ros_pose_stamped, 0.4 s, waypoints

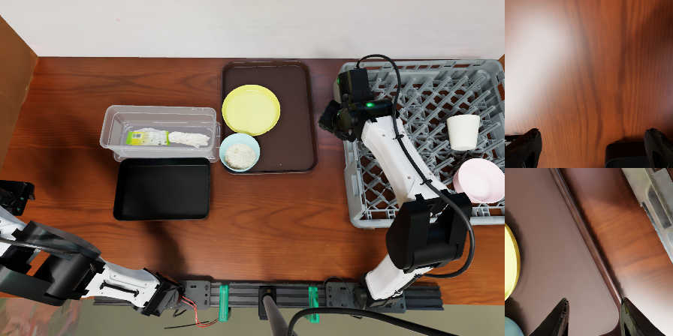R 439 -168 141, 40 10 -91, -41 -87 -27, 31. L 183 572 183, 0 12 -99, 100 -8 -1, 64. Camera 38 35 903, 34 1 -94, 1 -100 -1
right_pose: {position: {x: 0.4387, y: -0.1681, z: 0.1415}, orientation: {x: -0.949, y: 0.234, z: -0.187, w: 0.098}}
right_gripper: {position: 0.0308}
left_pose: {position: {x: 0.1826, y: 0.5719, z: 0.1827}, orientation: {x: -0.734, y: -0.676, z: -0.041, w: 0.046}}
left_gripper: {position: 0.0645}

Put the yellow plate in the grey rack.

right_pose: {position: {x: 0.4519, y: -0.0531, z: 0.1218}, orientation: {x: -0.903, y: 0.372, z: -0.159, w: 0.147}}
right_gripper: {position: 0.0383}
left_pose: {position: {x: 0.1827, y: 0.5718, z: 0.1827}, orientation: {x: -0.734, y: -0.676, z: -0.041, w: 0.046}}
left_gripper: {position: 0.0652}
